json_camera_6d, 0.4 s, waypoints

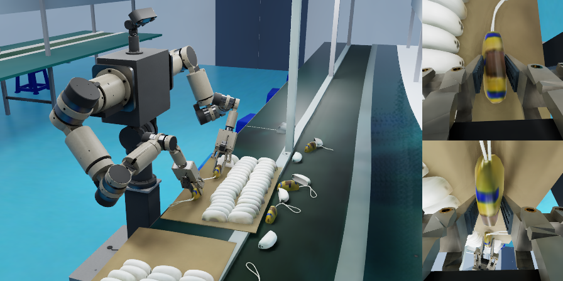R -58 205 1869, 27 63 73, -93 -3 37, 27. L 31 132 2059, -26 95 -15, -95 -23 21, 27. Camera 861, 0 -94 -34
{"right": {"position": [-0.058, 0.205, 1.869], "rotation": [-0.256, 0.778, -0.573, -0.927, -0.031, 0.373], "gripper": 0.027}, "left": {"position": [0.031, 0.132, 2.059], "rotation": [-0.166, -0.202, -0.965, -0.950, -0.229, 0.211], "gripper": 0.027}}

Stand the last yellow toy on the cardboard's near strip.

{"right": {"position": [-0.059, 0.206, 1.871], "rotation": [-0.250, 0.779, -0.575, -0.930, -0.029, 0.366], "gripper": 0.052}, "left": {"position": [0.032, 0.134, 2.059], "rotation": [-0.164, -0.202, -0.966, -0.951, -0.228, 0.209], "gripper": 0.052}}
